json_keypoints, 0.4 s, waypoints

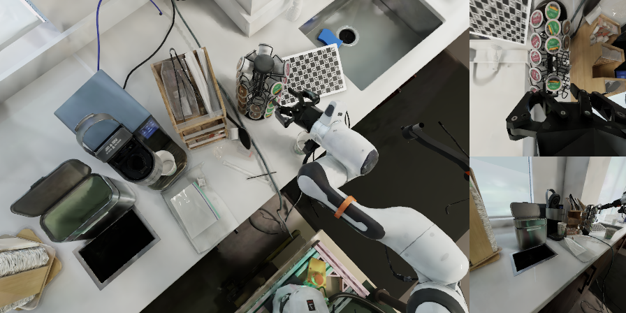R 568 -414 300, 90 -6 -42, 7 100 1, 64. Camera 395 -52 1188, 14 -13 -98, -66 -75 1
{"arm": {"points": [459.8, -407.4, 351.0, 565.5, -455.9, 299.9, 571.0, -372.6, 300.5]}}

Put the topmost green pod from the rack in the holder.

{"arm": {"points": [487.0, -415.1, 340.7, 593.2, -464.7, 291.6, 599.2, -381.3, 291.4]}}
